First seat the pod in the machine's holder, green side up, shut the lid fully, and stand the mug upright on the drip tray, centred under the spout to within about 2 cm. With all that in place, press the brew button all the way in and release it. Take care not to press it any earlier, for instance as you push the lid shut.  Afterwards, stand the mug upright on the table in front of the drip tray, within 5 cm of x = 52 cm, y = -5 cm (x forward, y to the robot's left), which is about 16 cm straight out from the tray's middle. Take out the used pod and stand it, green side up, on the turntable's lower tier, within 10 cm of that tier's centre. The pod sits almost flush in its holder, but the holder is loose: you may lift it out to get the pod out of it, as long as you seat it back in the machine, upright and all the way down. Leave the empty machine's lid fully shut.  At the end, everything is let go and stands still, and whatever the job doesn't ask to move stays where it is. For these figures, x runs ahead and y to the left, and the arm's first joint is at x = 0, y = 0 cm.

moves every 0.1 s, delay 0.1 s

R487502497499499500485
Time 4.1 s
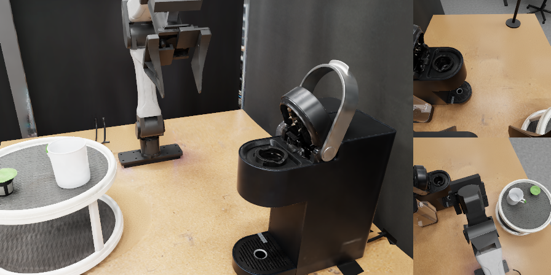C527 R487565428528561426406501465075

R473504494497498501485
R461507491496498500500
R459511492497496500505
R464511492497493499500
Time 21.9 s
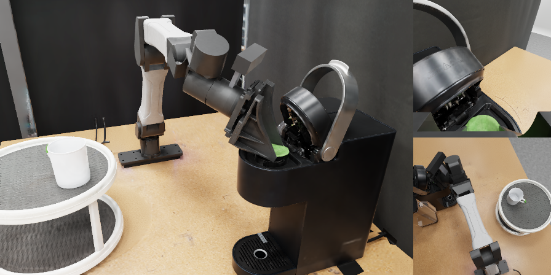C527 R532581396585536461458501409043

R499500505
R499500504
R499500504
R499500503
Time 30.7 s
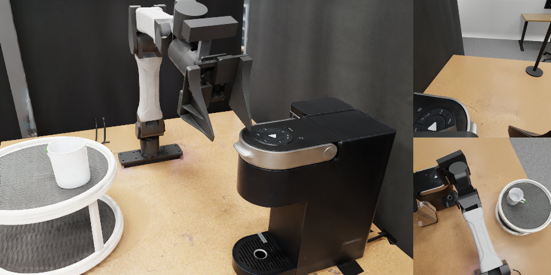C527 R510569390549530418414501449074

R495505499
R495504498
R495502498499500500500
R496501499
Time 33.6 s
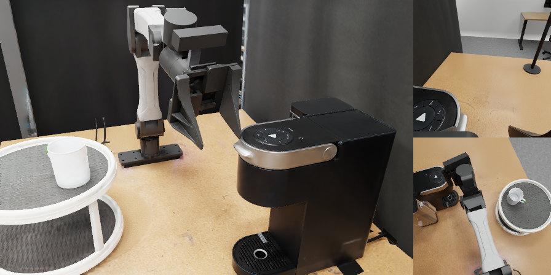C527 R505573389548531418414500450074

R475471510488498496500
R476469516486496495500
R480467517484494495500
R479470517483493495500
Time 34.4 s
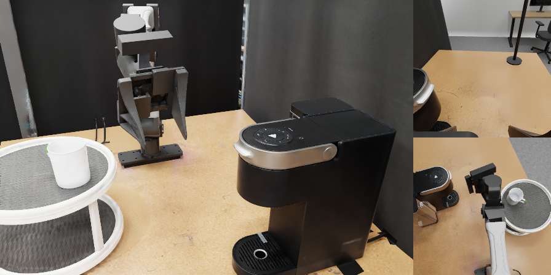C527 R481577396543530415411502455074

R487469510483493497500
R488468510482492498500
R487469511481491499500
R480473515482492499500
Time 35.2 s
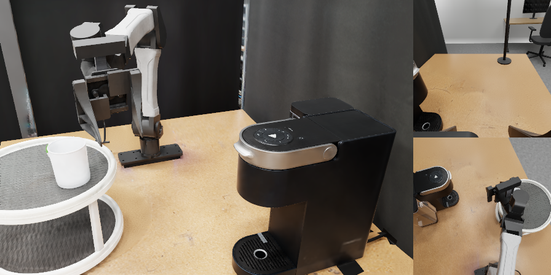C527 R459580405544522413410504456074

R486472510483492502500
R488472510483491503500
R488474512483490504500
R483475514484491504500
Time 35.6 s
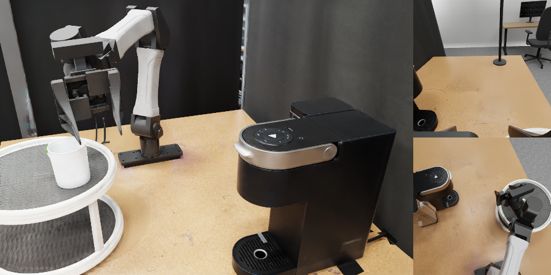C527 R449580408543519412410505457074

R477478515484492504500
R479480515484491505500
R492481509485490506500
R493484507486490506500
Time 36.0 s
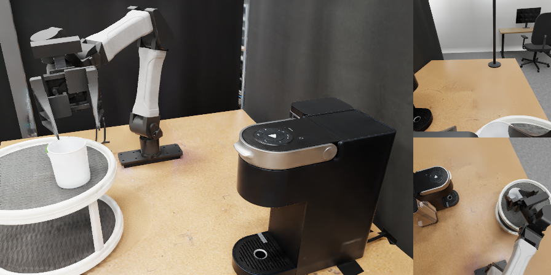C527 R436580413542514410409505459074

R494487505487490506500
R490491505488491506500
R493491503489493506500
R499492502491493505500
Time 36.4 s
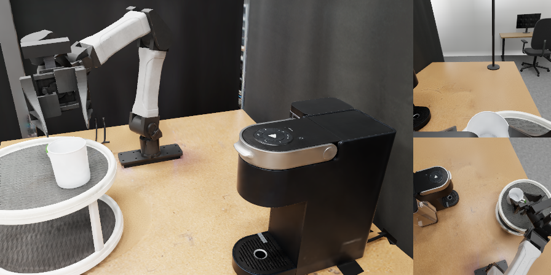C527 R430581416543510410410505457074

R503491501491492505500
R501492501492493504500
R500494501493494504500
R501494500493494504500
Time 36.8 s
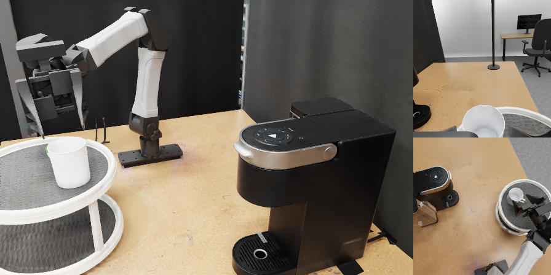C527 R428583418544509411410506456074

R502494500493494504500
R502494500493494504500
R501494500494494504500
R503492499493494505500
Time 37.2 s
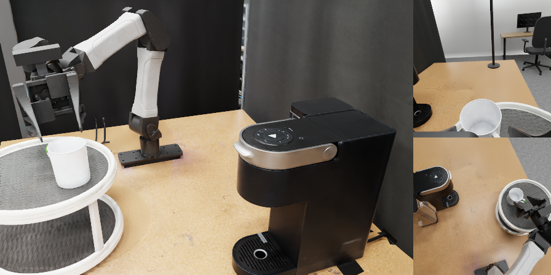C527 R426585419545509411411508456074

R505490498493494505500
R507489497493494506500
R507488496493494506500
R507489496493495506500
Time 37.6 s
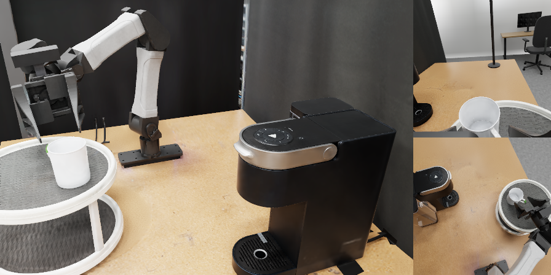C527 R426585420545509411411509456074

R507488496493495505500
R505489496493495505500
R504490497494496505500
R503493497496498504500
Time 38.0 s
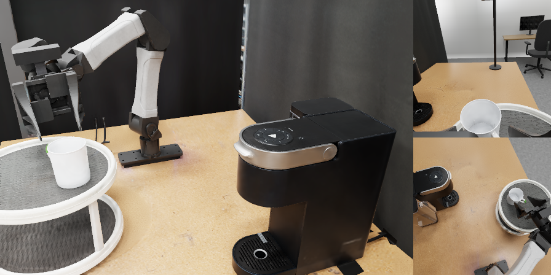C527 R426584419547507412412505453074

R502495497497499502500
R501497498
hold
hold
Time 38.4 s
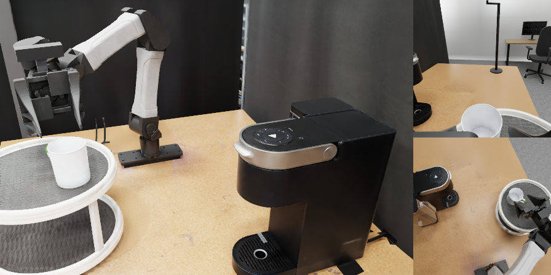C527 R427582419549505413413501451074

hold
hold
R501507498501499500500
R503513495500497500500
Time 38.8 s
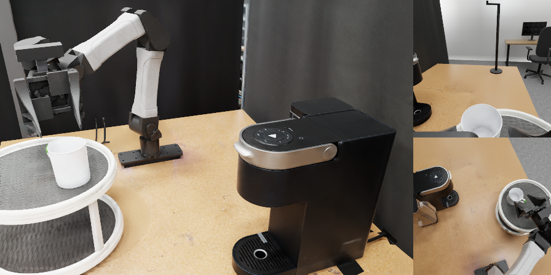C527 R427582419549505413413501451074

R504519491500495501500
R504523490500494501500
R504520489499494502500
R505517490498495503500
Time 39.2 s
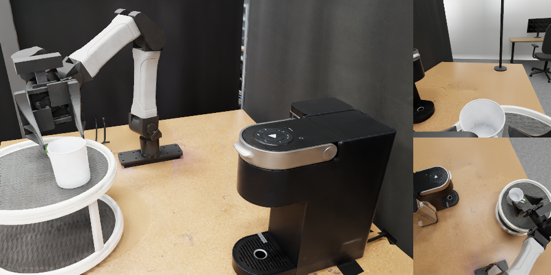C527 R429590416553506415415504447074

R503509493497496503500
R502504494497498503500
R501501495497499503500
R503502494
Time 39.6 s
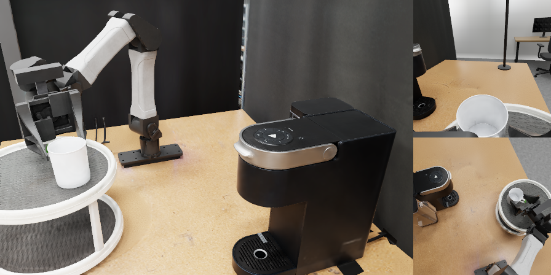C527 R430592414556505417417503444074

R503503493
R502504492
R501504492
R501504491
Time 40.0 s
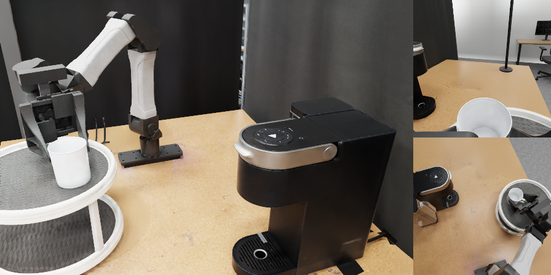C527 R432593413557505418418500443074

R501504491501502499500
R501505491
R501504491
R500503494
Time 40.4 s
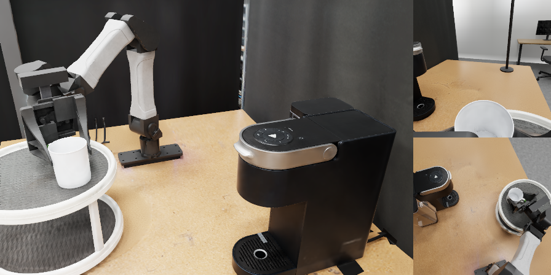C527 R433594410558505418418501442074

R498502496
R497502497
R497502498
R497502498
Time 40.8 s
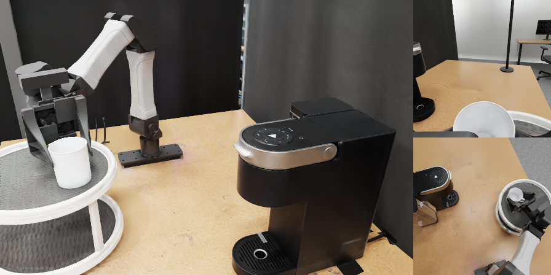C527 R434594410557504418418501443074

R497502498
R497502498
R498502498
R499501499
hold
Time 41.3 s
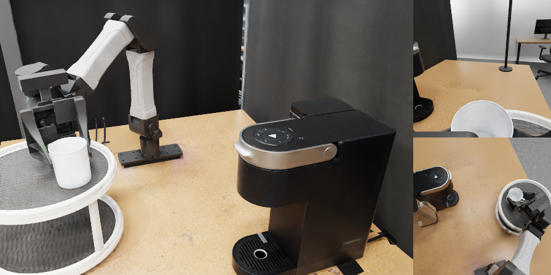C527 R433594409556505417417501444074

hold
hold
R500499500500500500493
R500499500500500500493
R500499500500500500487
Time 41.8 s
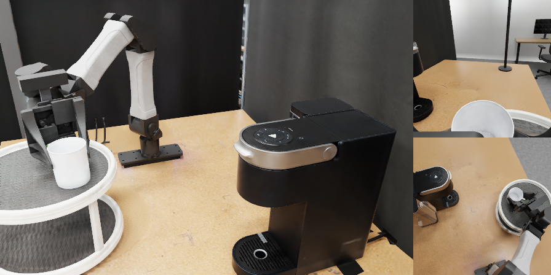C527 R433594409556505417417502444070

R500500500500500500493
R500500500500500500493
R500499500500500500493
hold
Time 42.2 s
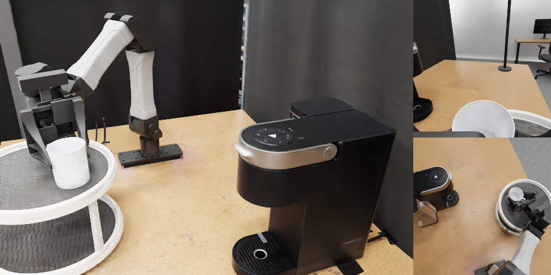C527 R433594409556505417417502444068

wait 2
R500493500
R500486500500500501490
R501479500
R502472499498500502490
R517470499496499503490
R532469499495499504490
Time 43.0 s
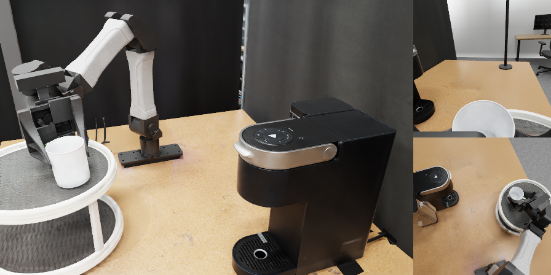C527 R433593409556507417417505445068

R537472500495499504490
R540479501496500502490
R537489501
R539494500
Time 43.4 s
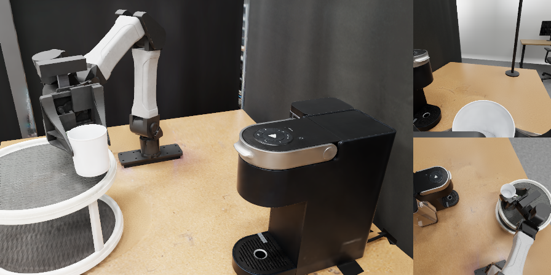C527 R448587408559506419419502441068

R526492499498502501490
R525491499496502502490
R528493499496503502490
R535496499496503501490
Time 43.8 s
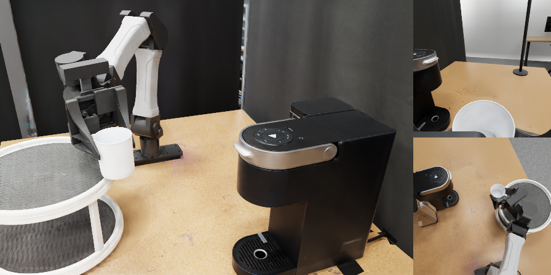C527 R458589408559507420420503441068

R528493500495502501490
R524493498494503501490
R523495497493504502490
R531498498493503501490
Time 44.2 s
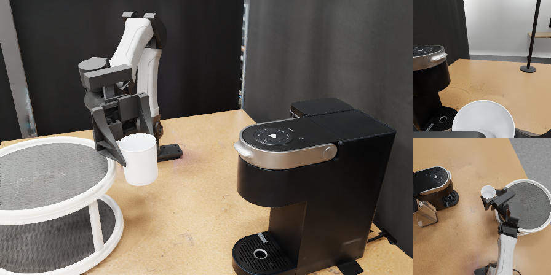C527 R469593409560509421420505440068

R525494499493501501490
R521495498492503501490
R521496497491504501490
R528503497491503500490
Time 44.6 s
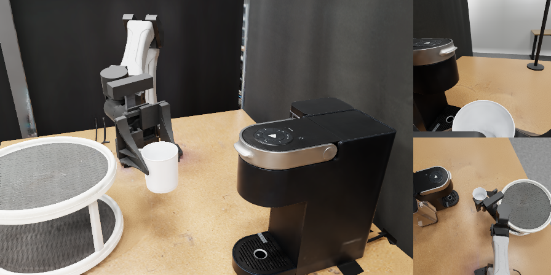C527 R480598410561511421421504439068

R522499498492501500490
R519501495492502499490
R520504493492503499490
R527510495493503499490
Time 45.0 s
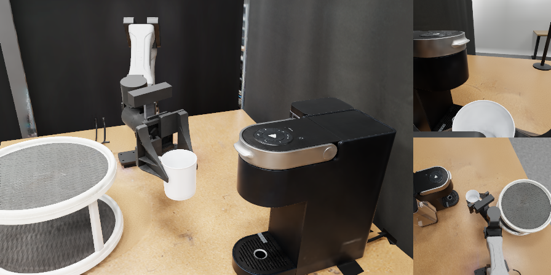C527 R489603411562510422421503438068

R522505497494502499490
R521502495493503499490
R522498492491503498490
R529503491491503498490
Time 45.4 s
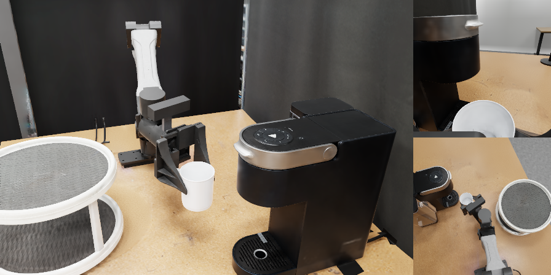C527 R499611411562511422421502438068

R523501495493502498490
R524496493493502498490
R527489490492503497490
R534489488491503497490
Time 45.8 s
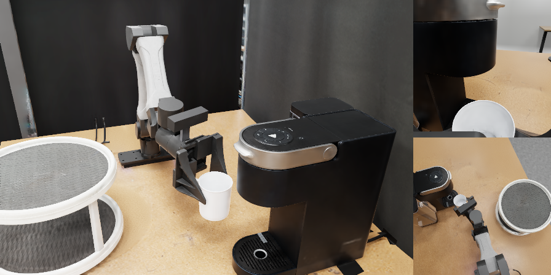C527 R508618412562512423422502437068

R537490483492502496490
R533487475491503496490
R525488466491504495490
R521490462491504495490
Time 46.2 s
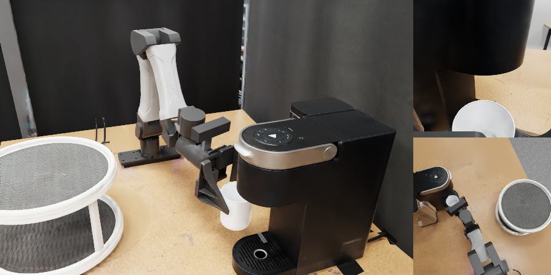C527 R521624409563514424423501436068

R518490466491503495490
R517489470492502495490
R516485474492501495490
R515483476491501495490
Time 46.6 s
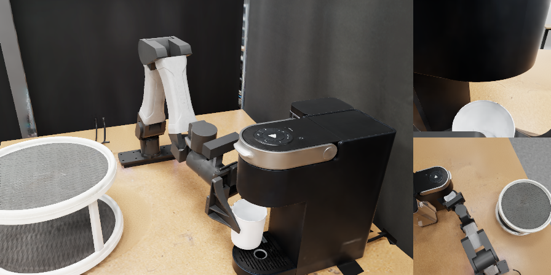C527 R525628402562514423422501438068

R511481481492501495490
R508484487493500496490
R505486491494500496490
R505487492494500496490
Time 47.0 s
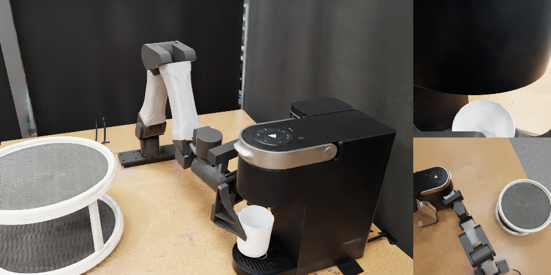C527 R527629399562512422422501438068

R505489492494500497490
R504490492494500497490
R504490492494500497490
R504490493494500497490
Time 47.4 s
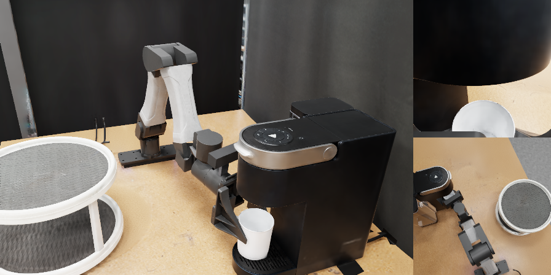C527 R528631398562512422422501438068

R504493494495500498490
R503496495496500498490
R503495495497500498490
R503495495497500499490
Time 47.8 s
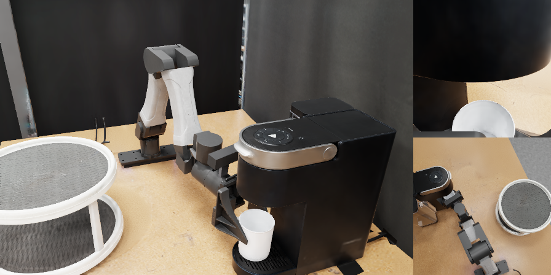C527 R528631398562509422422500438068

R502495496
R502495496
R502495496
R503495496
R502495496
R502495497
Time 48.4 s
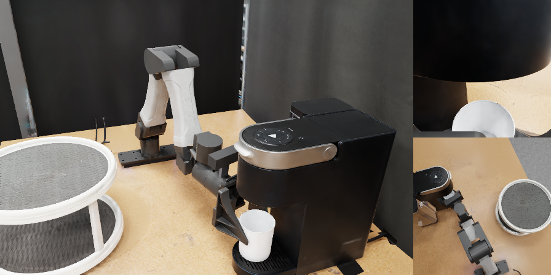C527 R528631398562509422422500438068

R501495498
R501496498
R501496498
R501496499
R500496499
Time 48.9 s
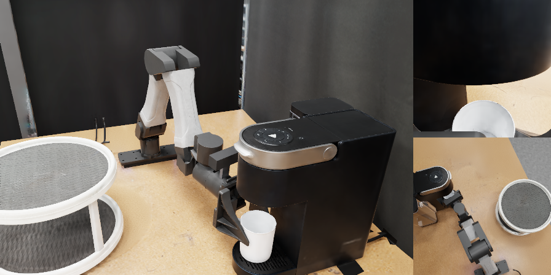C527 R529631397562508422422500438068

R500496499
R500496499
R500497499
R500498500
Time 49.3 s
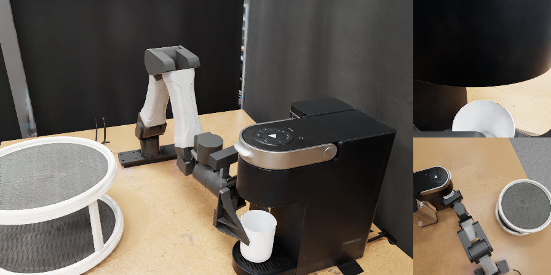C527 R529630397562508422422500438068

R500498500
hold
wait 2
R500499500500500500514
R500499500500500500507
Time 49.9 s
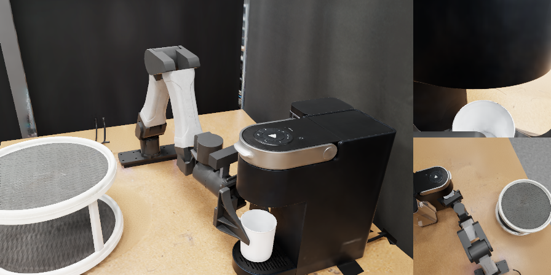C527 R529630397562507422422500438068

R500499500500500500505
hold
R499505502
R499506502
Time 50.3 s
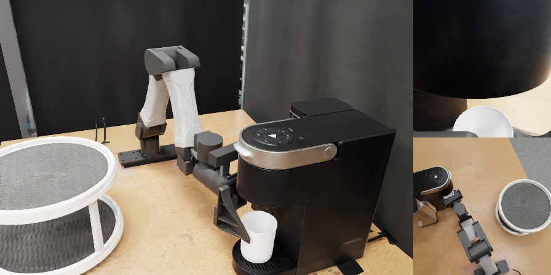C527 R529628396562505422422499438074

R494505509
R488504515
R483503523
R480497525
R479489527
R477484527
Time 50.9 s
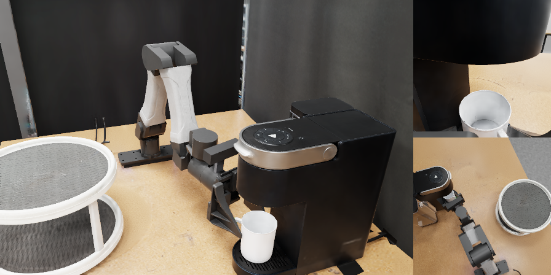C527 R525630403562509422421500438074

R478470521500501499500
R481458513501501501500
R487451508503501502500
R488456508507501504500
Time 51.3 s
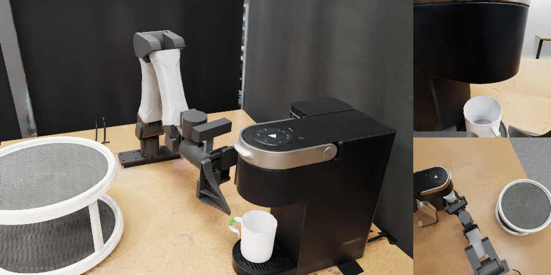C527 R519617409561505421421499439074

R490466508511501506500
R489473510513501507500
R488473511515502508500
R489470511515502509500
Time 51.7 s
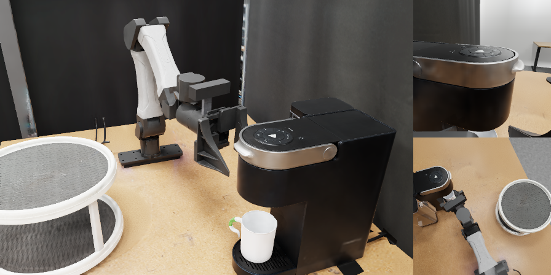C527 R518596410561504421420499439074

R489464508515503509500
R490462506515503509500
R492465498516504509500
R494469491517505510500
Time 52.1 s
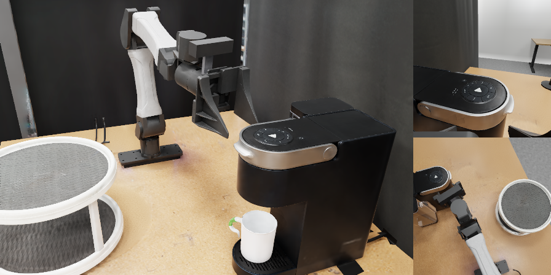C527 R517574410559509420419499441074

R499488479518505510500
R503511469519506510500
R504530467520505511500
R504541468519505510500
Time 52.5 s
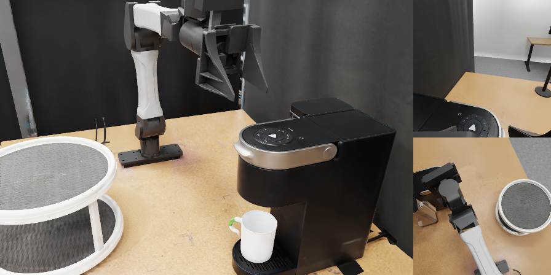C527 R519557403555515418417499444074

R502538473515505508500
R500531478511504505500
R498523485508503503500
R496522490506503502500
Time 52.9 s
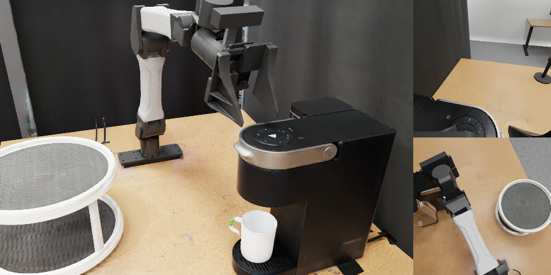C527 R522565394551528419416499446074

R495522493504502502500
R495524494504502501500
R495525494504502501500
R495525494504502501500
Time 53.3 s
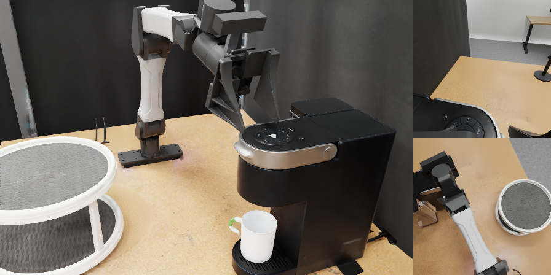C527 R523568393551530419415499447074

R495521494503502501500
R495517494
R495518495
R495519495
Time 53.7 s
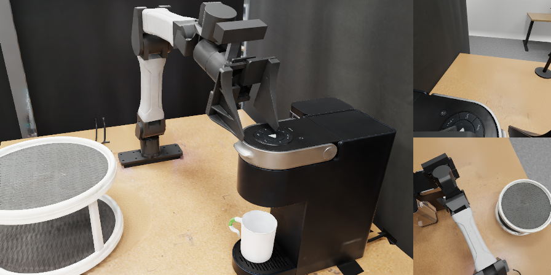C527 R523571393550531419415499447074

R495519496
R495515496
R495513497
R494513497503502500500
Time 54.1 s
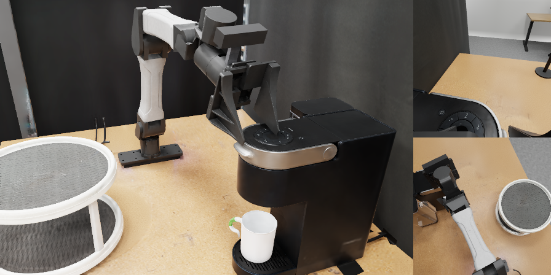C527 R523572393550530419415499447074

R494514498503502501500
R494514498503502501500
R494514498503501501500
R494512499503501501500
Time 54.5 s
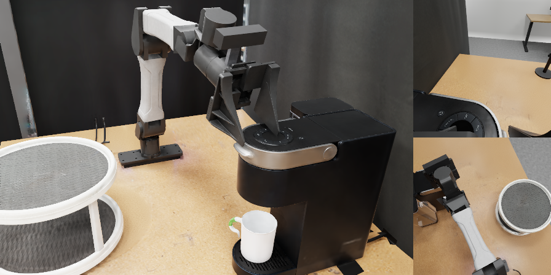C527 R523572392550530419415500447074

R495512499503501502500
R495512499503502502500
R495511500503502502500
R495511500503502502500
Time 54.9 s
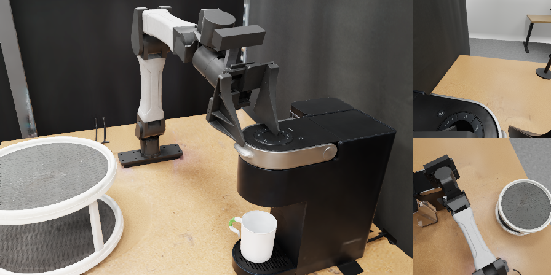C527 R523572392551529419415500447074

R495511500503501503500
R495511499503501503500
R496502498502501502500
R497493497501501502500
R497483496499501501500
R499474494497501500500
